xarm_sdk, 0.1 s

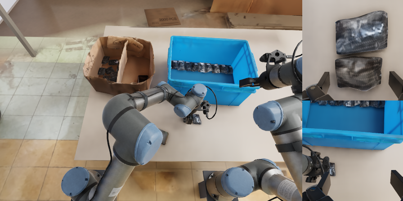R 369 -411 417, 46 1 -89, 1 -100 0, 88. L 409 -214 17, 0 0 -100, -100 10 -1, 87. Camera -99 43 1022, 53 -2 -85, 0 -100 2
right.set_servo_cartesian([369.3, -411.4, 417.2, -180.0, -27.6, 0.6])
right.set_gripper_position(850)
left.set_servo_cartesian([409.1, -213.6, 17.0, -179.7, -0.1, -95.6])
left.set_gripper_position(844)

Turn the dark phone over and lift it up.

left.set_servo_cartesian([408.8, -214.3, 20.0, -179.7, -0.1, -95.6])
left.set_gripper_position(848)
